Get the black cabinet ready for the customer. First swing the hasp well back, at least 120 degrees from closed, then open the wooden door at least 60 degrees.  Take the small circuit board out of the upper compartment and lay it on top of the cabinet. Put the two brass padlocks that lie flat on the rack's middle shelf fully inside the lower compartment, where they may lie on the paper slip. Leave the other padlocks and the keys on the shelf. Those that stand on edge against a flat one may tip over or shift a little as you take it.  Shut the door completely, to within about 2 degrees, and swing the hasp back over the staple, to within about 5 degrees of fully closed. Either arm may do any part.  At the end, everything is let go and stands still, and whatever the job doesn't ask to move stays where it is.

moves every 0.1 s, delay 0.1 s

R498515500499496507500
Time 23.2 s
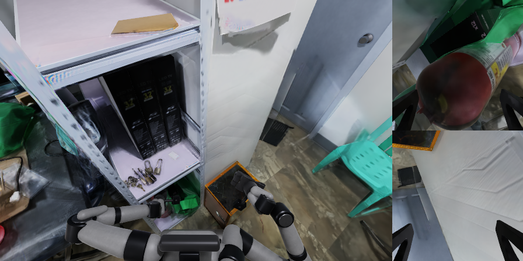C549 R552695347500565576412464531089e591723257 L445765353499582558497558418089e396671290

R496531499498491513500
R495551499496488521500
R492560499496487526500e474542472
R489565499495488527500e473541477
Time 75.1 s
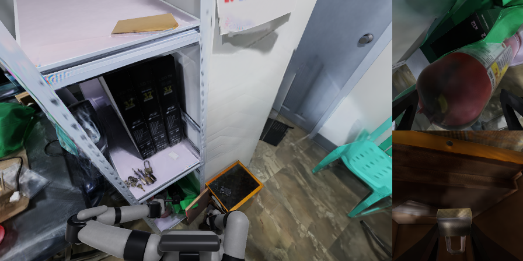C549 R532872366537580547424497564032e525754312 L445765353499582558497558418089e396671290

R525509507500505497490e529517492
R530510508500506496490
R523512506499506498490
R515511497498503499490
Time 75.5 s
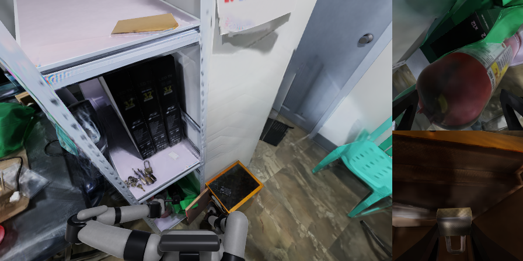C549 R539875372541579546428498569032e532759310 L445765353499582558497558418089e396671290

R507508491497502499490
R502504494
R504500499
R505499500
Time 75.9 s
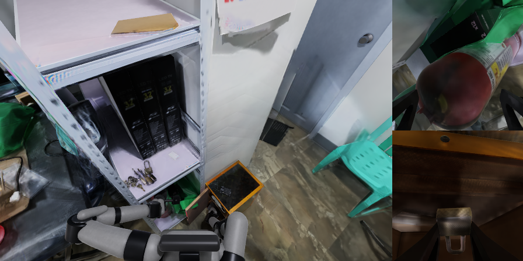C549 R539878369542580543428500570032e533762307 L445765353499582558497558418089e396671290

R506500499
R508500498
R505500499
R503500499
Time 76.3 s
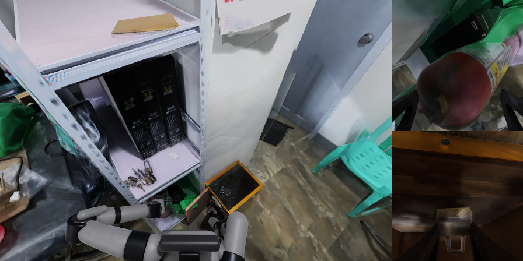C549 R539878368542580542429500570032e533762306 L445765353499582558497558418089e396671290

R503500499
R503500500
R503499501
hold
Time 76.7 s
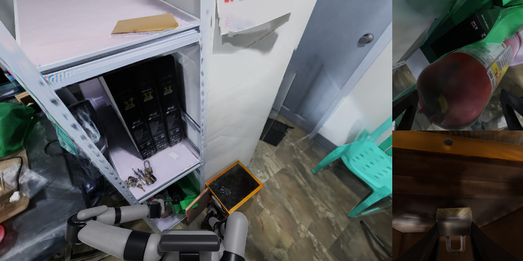C549 R539878368542580542429500571032e533762306 L445765353499582558497558418089e396671290

hold
hold
R500500501501500500514
R500500501501500500513
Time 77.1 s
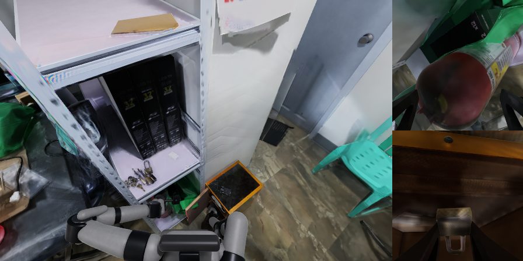C549 R540877369543580543429500571037e533762306 L445765353499582558497558418089e396671290

R497500500500499500511
R497501499
R499501498
R501501498
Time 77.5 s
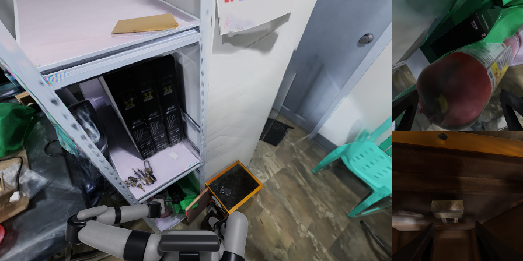C549 R540877370542580543429500570043e533762306 L445765353499582558497558418089e396671290

hold
hold
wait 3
R494494490
R487487486500500501500
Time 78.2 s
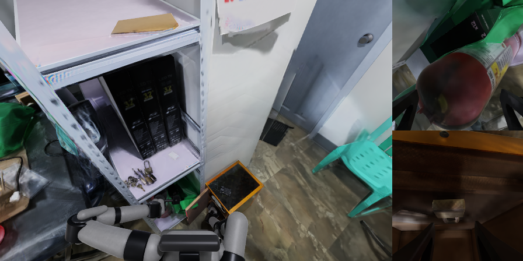C549 R537877368541580544428499570043e535761307 L445765353499582558497558418089e396671290

R499487485e519485506
R505476486500502499500e543487497
R503473478499503501500
R496460482498503508500
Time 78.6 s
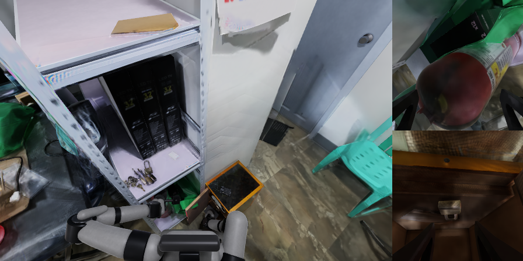C549 R531870358539582542429498570043e546754308 L445765353499582558497558418089e396671290

R492446491498504513500
R495436499497498511500
R498437496494493507500
R496438493493490505500e543452502
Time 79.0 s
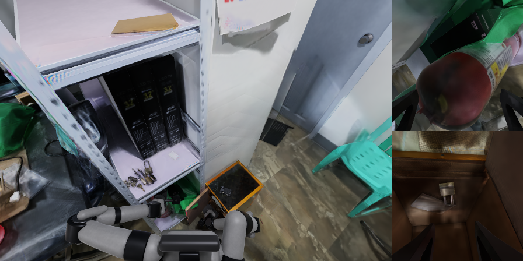C549 R524844353521591536427490567043e568738309 L445765353499582558497558418089e396671290

R493438493493489505500e537453499
R492439492493488504500
R492437496493488502500
R489438496493488501500
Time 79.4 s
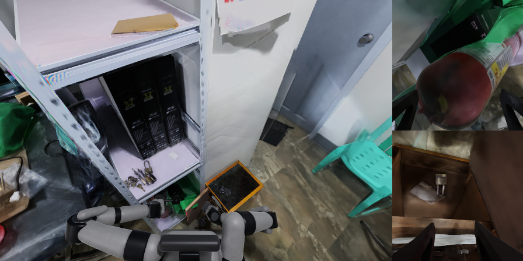C549 R519823350510595529418492557043e579721309 L445765353499582558497558418089e396671290

R487437498494489501500
R485438498494490500500e513465495
R484438498494490500500e510470494
R484438500495490500500
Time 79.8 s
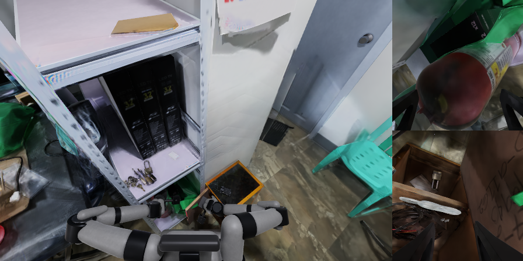C549 R512798349505598521410495544043e584705309 L445765353499582558497558418089e396671290

R484439498495490499500
R482438500496490499500
R481437500497489499500
R481438498498489499500
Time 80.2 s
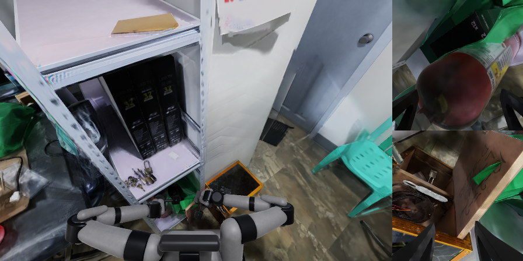C549 R505774347503599513405499531043e585694309 L445765353499582558497558418089e396671290

R481438497498489499500
R480438497499489500500
R479439497500488500500e489466505
R478439496500487500500e487464504
